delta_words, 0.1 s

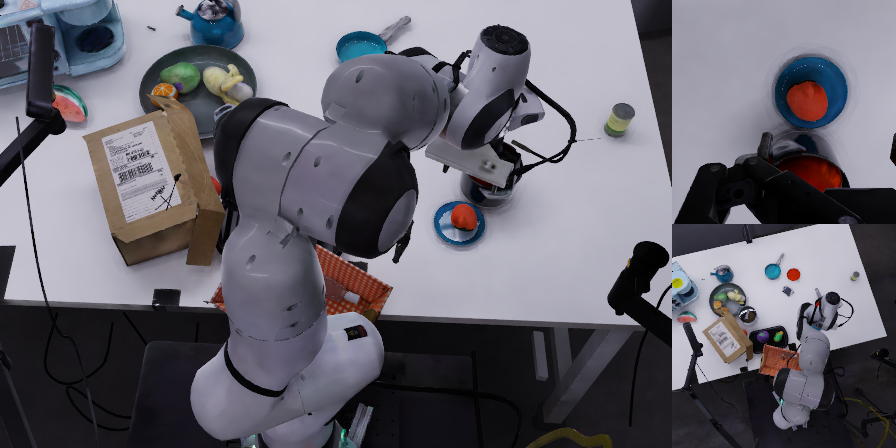R 233 1135 779, 0 100 0, -88 0 48, 88. Camera 1293, 0 86 52, 100 0 0

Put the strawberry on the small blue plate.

done
